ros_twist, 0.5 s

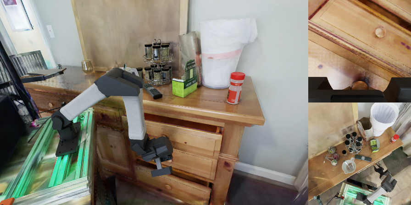R 409 -36 -188, 63 52 -57, -77 46 -44, 39. Camera 207 -587 340, 25 85 -47, 95 -32 -7

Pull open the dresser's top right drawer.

twist: {linear: {x: -0.078, y: -0.084, z: 0.000}, angular: {x: 0.00, y: 0.00, z: 0.00}}
gripper: {position: 0.000}
